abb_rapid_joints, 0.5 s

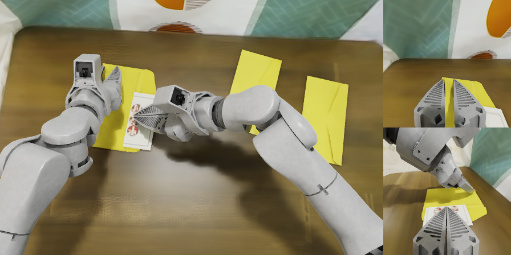R joints -35 -12 -36 -81 -3 -45 51, 471 121 29, 28 69 -67, 92 -38 -1, 0. L joints 32 35 40 -84 -66 47 27, 605 183 22, 72 -12 -69, -16 -99 0, 25. Base. Camera 222 64 762, 27 -8 -96, -15 -99 4
T_ROB_R: MoveAbsJ [-35.0,-12.0,-36.3,-80.6,-2.7,-45.3,50.7], vmax, fine, tool0;
T_ROB_R: g_MoveTo 0.0;
T_ROB_L: MoveAbsJ [32.2,35.1,39.7,-83.9,-66.4,47.0,26.9], vmax, fine, tool0;
T_ROB_L: g_MoveTo 25.1;
Set_base [0.0,0.0,0.0];

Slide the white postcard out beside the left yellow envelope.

T_ROB_R: MoveAbsJ [-34.0,-8.6,-37.2,-75.3,-3.0,-42.6,48.9], vmax, fine, tool0;
T_ROB_L: MoveAbsJ [32.0,35.0,39.9,-83.5,-66.5,47.4,26.7], vmax, fine, tool0;
T_ROB_L: g_MoveTo 26.2;
Set_base [-0.3,0.2,0.0];
